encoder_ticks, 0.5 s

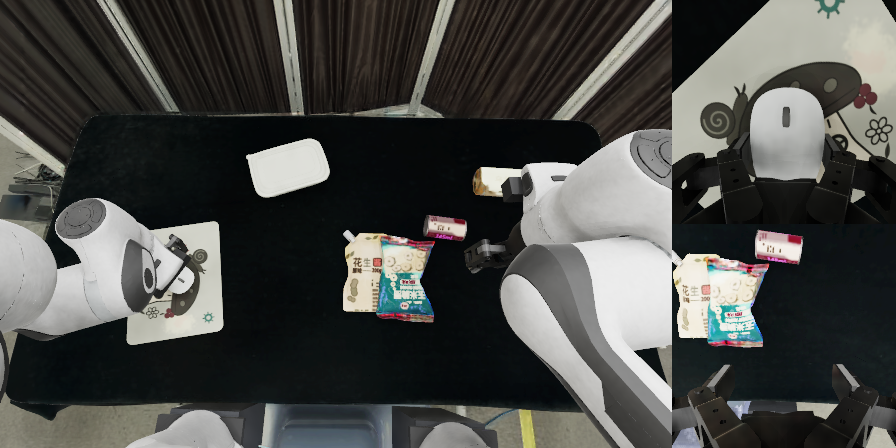R joints 20 -42 -23 -158 -17 117 -37, 325 -271 270, 0 0 -100, 5 -100 0, 85. L joints 11 8 6 -162 -2 170 92, 340 362 29, -1 1 -100, -88 48 1, 58. Camera 159 -7 853, 36 1 -93, 5 -100 1
2274,1570,1790,247,1857,3383,1625,85,2174,2135,2118,200,2029,3980,3098,58

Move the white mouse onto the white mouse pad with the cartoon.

2274,1570,1790,247,1857,3383,1625,85,2203,2162,2085,210,1994,4000,3138,18
